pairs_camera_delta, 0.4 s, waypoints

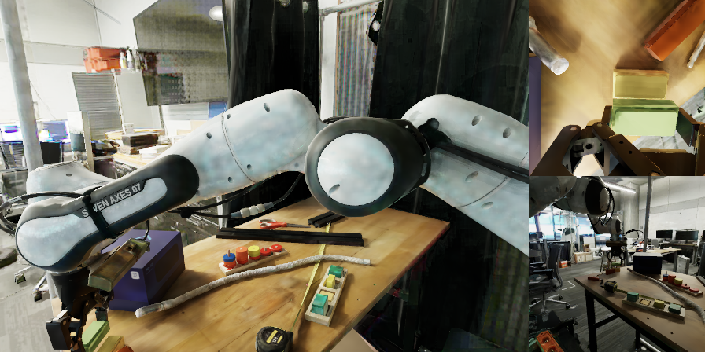R -335 316 543, 6 97 24, -5 25 -97, 64. Camera 471, -5 -97 -25

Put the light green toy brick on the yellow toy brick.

position x=+22 y=+2 z=+0 rotation rx=+0.0 ry=+0.3 rz=+0.0 grip=-40
